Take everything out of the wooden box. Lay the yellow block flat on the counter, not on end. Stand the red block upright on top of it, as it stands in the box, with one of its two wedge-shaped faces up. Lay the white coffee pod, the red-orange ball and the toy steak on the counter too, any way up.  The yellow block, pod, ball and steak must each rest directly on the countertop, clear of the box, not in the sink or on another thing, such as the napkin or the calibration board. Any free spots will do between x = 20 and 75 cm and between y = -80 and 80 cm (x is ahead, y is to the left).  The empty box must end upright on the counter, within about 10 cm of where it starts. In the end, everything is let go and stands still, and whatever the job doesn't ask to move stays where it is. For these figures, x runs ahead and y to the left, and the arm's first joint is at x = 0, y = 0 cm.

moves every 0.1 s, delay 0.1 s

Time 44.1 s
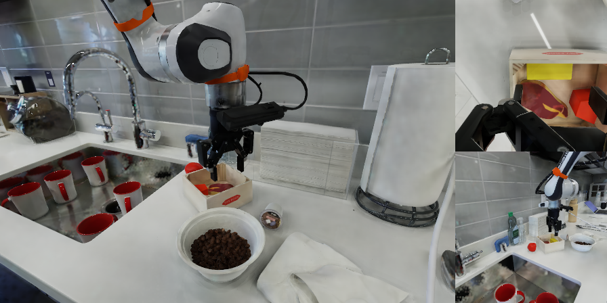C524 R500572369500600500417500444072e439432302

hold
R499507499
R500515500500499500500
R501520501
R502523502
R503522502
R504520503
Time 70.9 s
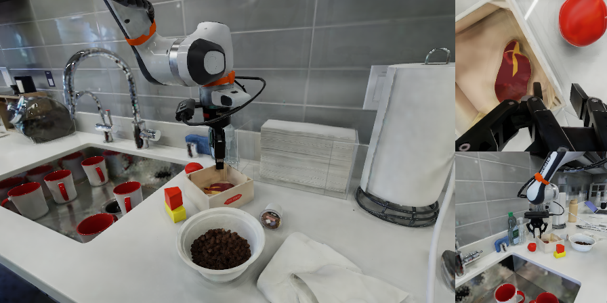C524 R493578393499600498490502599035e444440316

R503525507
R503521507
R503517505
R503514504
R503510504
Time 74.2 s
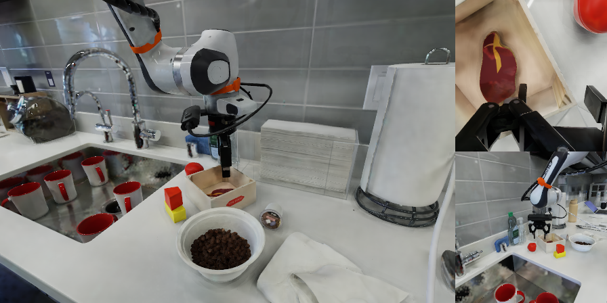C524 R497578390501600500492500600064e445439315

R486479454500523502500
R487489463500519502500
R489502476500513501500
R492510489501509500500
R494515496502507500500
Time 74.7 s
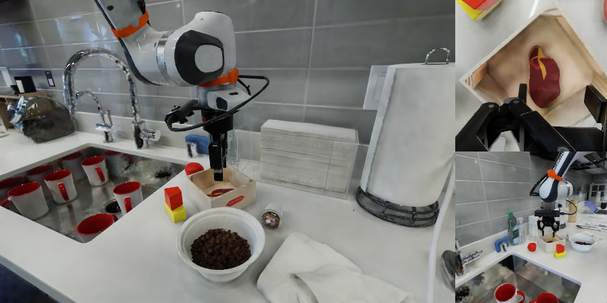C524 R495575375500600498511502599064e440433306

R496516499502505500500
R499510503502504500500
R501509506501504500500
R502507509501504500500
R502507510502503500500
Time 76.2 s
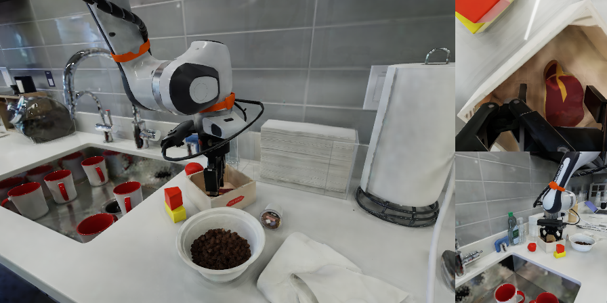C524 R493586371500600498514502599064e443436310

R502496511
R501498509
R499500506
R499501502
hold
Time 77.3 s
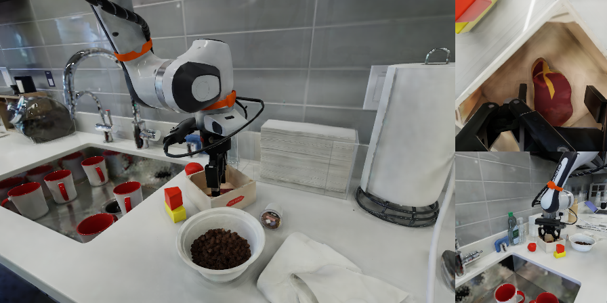C524 R493586374500600500517500599064e443437311

hold
hold
R502499499501497500500
R505500498501495500500
R507500497501493500500
R510501496501493500500
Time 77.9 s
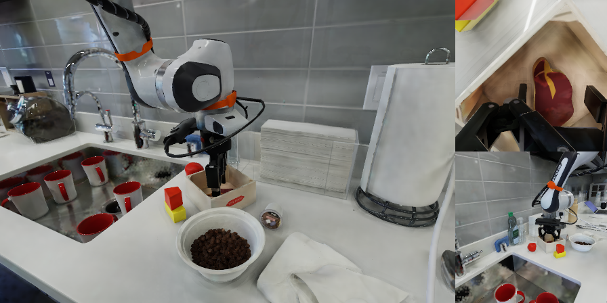C524 R494586374500600499515501599064e444437311

R509505498501494500500
R507510499500496500500
R505512501
R504513502
R504511503
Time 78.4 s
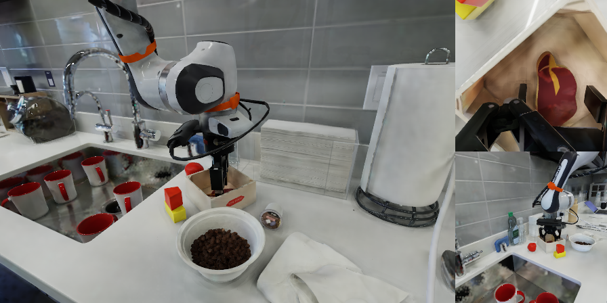C524 R495587373499600499511501599064e445438312

R504509503
R504507503502498499500
R504506503502498499500
R504505503502498499500
R505504503502498499500
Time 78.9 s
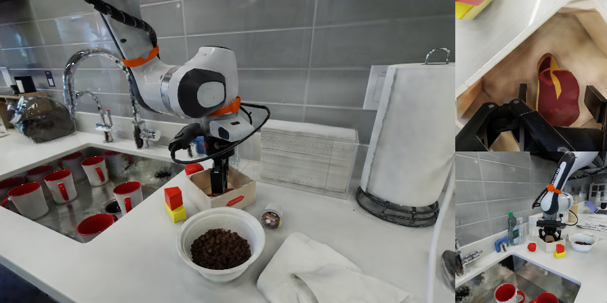C524 R495589373499600498511502599064e446439313

R504504503502498499460
R504504503502498499460
R504503502502498499460
R503503501502499499460
R501502500501499500460
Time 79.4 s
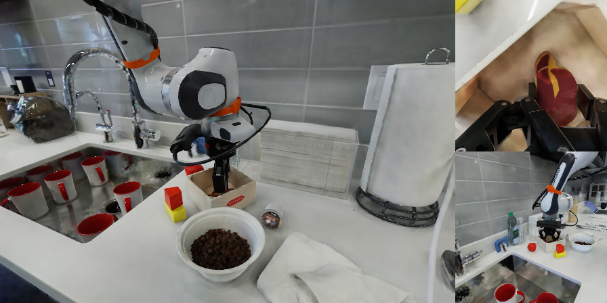C524 R496589374500600499510501600046e446439313

R499502500500500500460
R497491499500500500460
R497480499
R496462499
R496443498
R495437497
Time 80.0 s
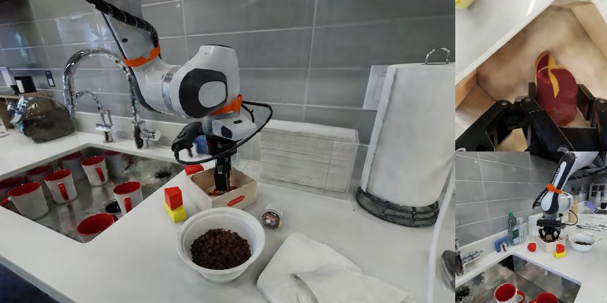C524 R497587375501600501509499600046e445438312

R494438495
R493455493
R492472492
R492485492
R492491491
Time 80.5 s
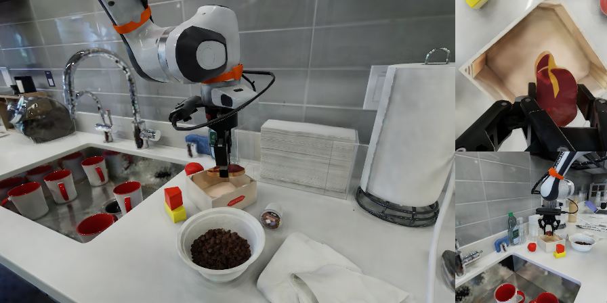C524 R498572375501600501509499600046e439433304

R493492493
R495493496
R497494498
R498497499
hold
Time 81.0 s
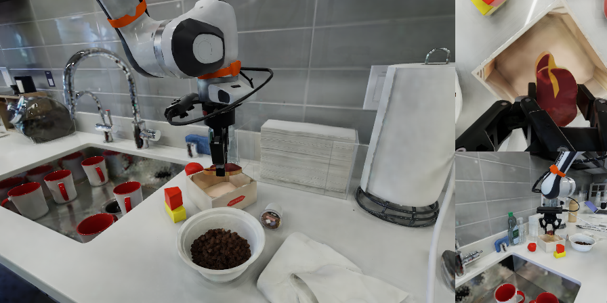C524 R496570373500600500509500600046e438431302

hold
R501501501
R501501502
R502501501
R502501501
R502501501
R502501501
R502501501
R502501501
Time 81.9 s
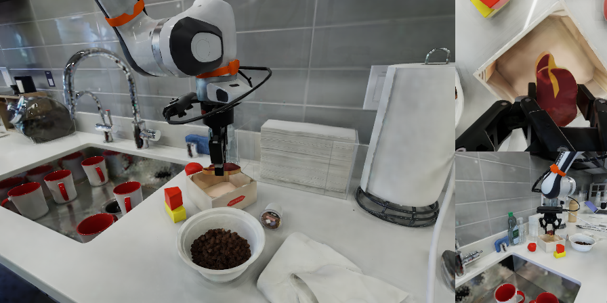C524 R495570373500600500509500600046e437431301

R514501497
R525501493500501500490
R538501489500502500490
R547502487
R551504485500501501490
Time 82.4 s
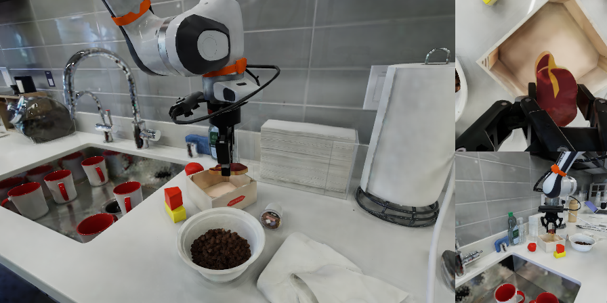C524 R503569370501600500513500599046e439432301

R539505490
R538505491
R539505492500500502490
R544504490
R536504492
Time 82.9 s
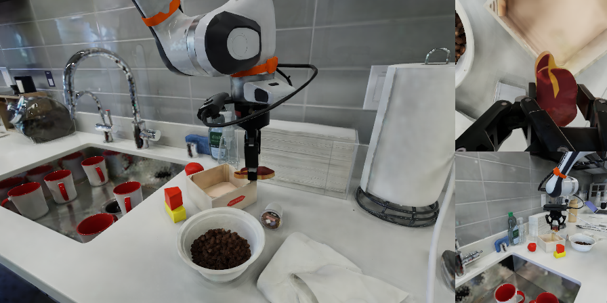C524 R516569365502600500515500599046e444433302

R538505492501500503490
R539505492501501503490
R544505491501501503490
R536505494501500503490
R537506494502500503490
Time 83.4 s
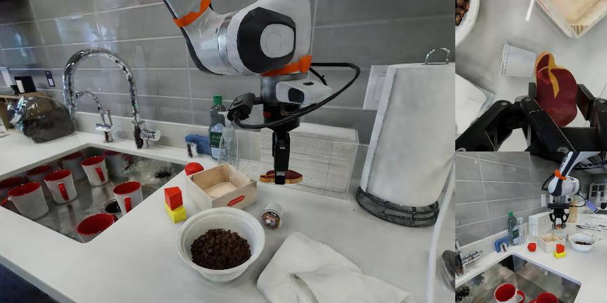C524 R532569359503600498518501598046e450437304

R539507494502501503490
R545507492502501503490
R537507494502500503490
R533519496502500503490
R529530498502500503490
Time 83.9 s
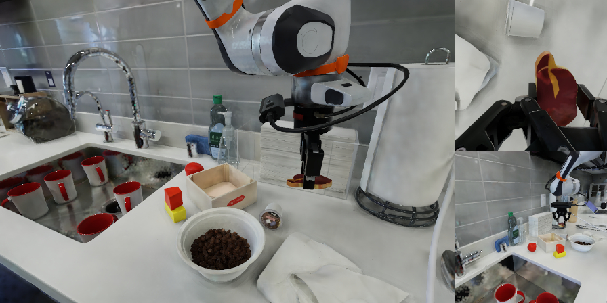C524 R544569355502600498520501598046e456440305

R526536499502500503490
R520540501502500502490
R515538503503500501490
R511534506503500501490
R509529507504499500490
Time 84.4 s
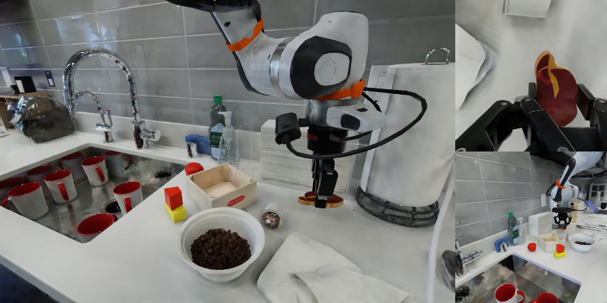C524 R549580352500600497522503598046e463447309

R508521507504499500490
R508517506504499500490
R507515506504499500490
R506514506504499500490
R506515506504499500490
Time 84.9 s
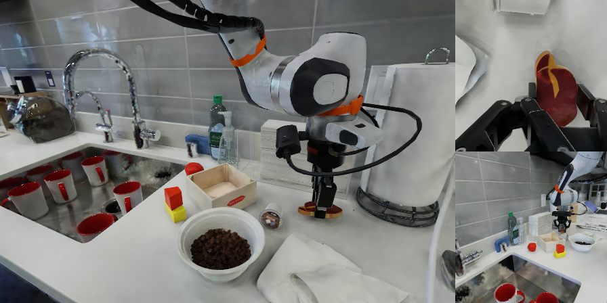C524 R550586353500600496522504597046e466450311

R506516506504499500490
R506516506504499500490
R506513506504498500516
R505510506504498500516
R505507507504499500516
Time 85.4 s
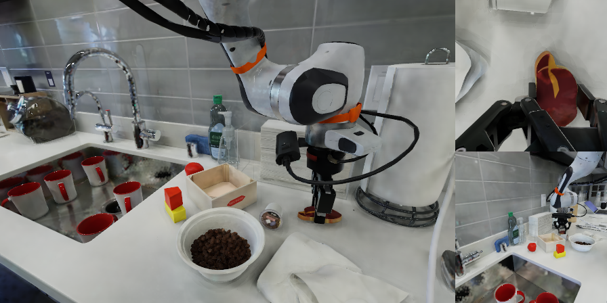C524 R550589352500600496522504597048e467452312

R505506507504499500510
R505506506504499501500
R504506506504499501500
R504506505504499500500
R503505503
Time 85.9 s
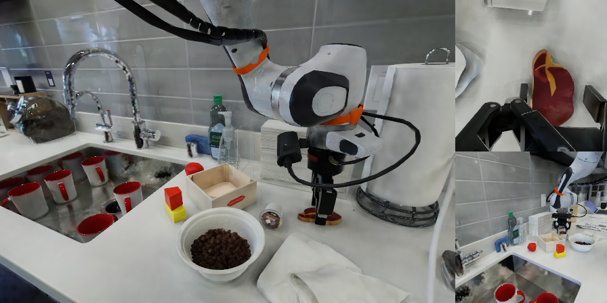C524 R551590353500600498522502598062e468453312

R502503502
hold
hold
hold
R499489500
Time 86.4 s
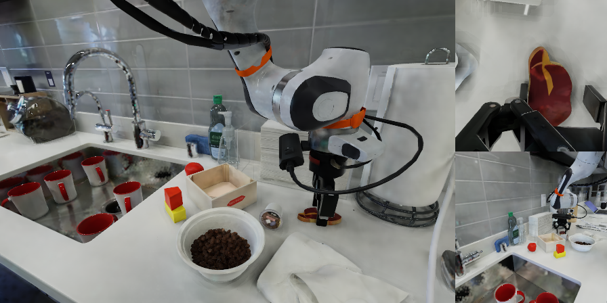C524 R552591354500600500521500598062e469453312

R499478500
R499458499
R496439498
R493426495
R491419492498500502500
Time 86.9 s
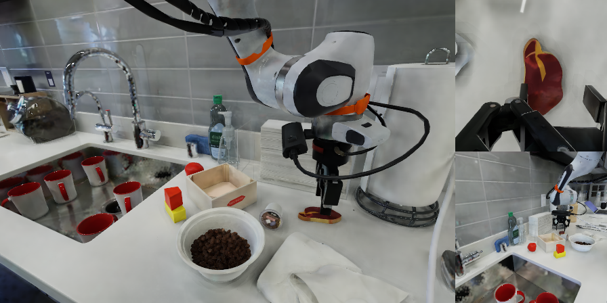C524 R554580357502600503521497598062e466449310

R490430489497500502500
R490444488496500502500
R490466487495500501500
R491483488495500501500
R492493488495500501500
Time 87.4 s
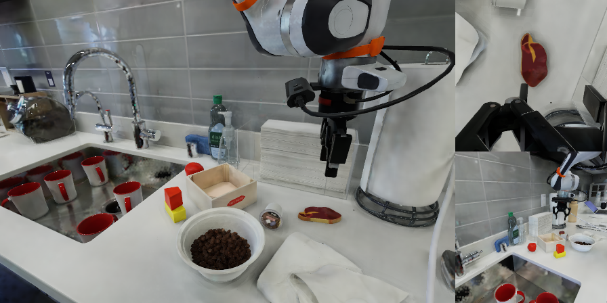C524 R554561357501600504521496598062e459442305

R493496488495500501500
R493496488495500500500
R493496489495500500500
R493496491496501500500
R494496494497502500500
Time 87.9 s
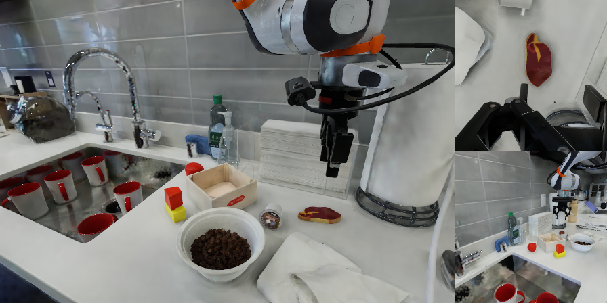C524 R553561355500600502520498598062e459442305

R495496496
R496497498
R498498499
hold
hold
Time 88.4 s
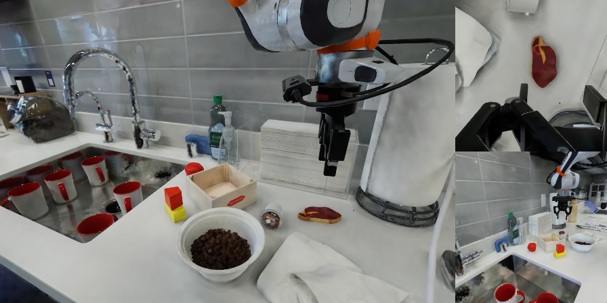C524 R551560354500600499522500598062e457441304

hold
hold
hold
hold
hold
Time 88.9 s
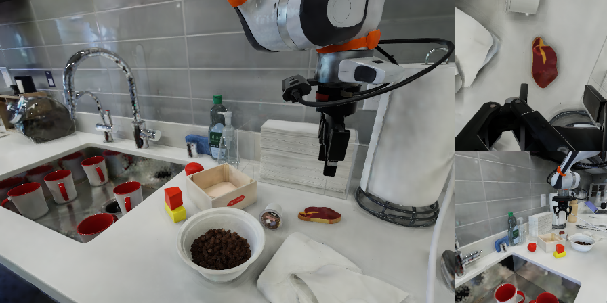C524 R551560354500600499522501598062e457440304

hold
hold
hold
hold
hold
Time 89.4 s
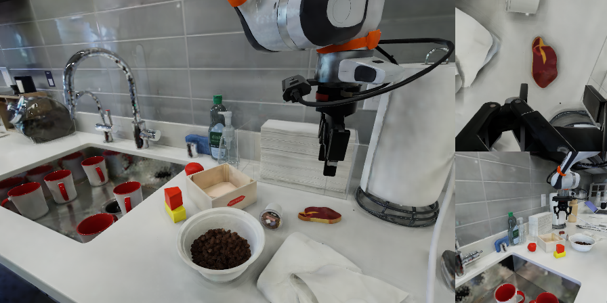C524 R551560354500600499522501598062e457440304

hold
hold
hold
hold
hold
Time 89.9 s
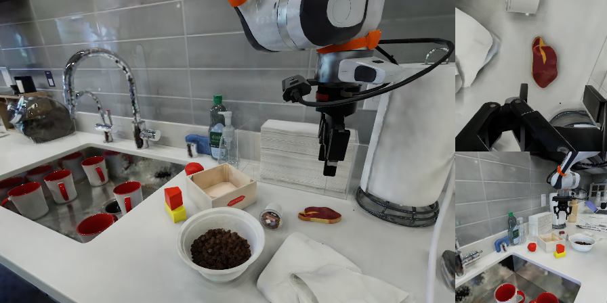C524 R551560354500600499522501598062e457440304

done
